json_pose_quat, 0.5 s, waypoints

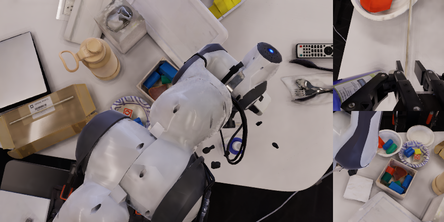R 421 -295 61, -48 19 -86, 86 30 -41, 25. Camera 338 -153 1177, 8 1 -100, 17 -98 0
{"arm": {"position": [0.421, -0.295, 0.061], "rotation": [0.257, -0.586, -0.765, 0.073], "gripper": 0.025}}

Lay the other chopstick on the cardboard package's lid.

{"arm": {"position": [0.413, -0.293, 0.042], "rotation": [0.248, -0.587, -0.767, 0.075]}}
